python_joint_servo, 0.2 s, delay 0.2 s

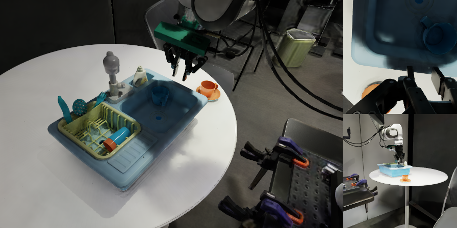R joints -20 17 9 -126 -4 148 80, 568 -106 146, 9 -1 -100, 99 5 9, 28. Camera 338 432 524, 30 -66 -69, -87 -49 9
arm.servo_j([-0.348, 0.290, 0.162, -2.206, -0.076, 2.591, 1.397])
arm.gripper.move(0.028)

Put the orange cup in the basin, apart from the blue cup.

arm.servo_j([-0.405, 0.361, 0.119, -2.088, -0.065, 2.435, 1.291])
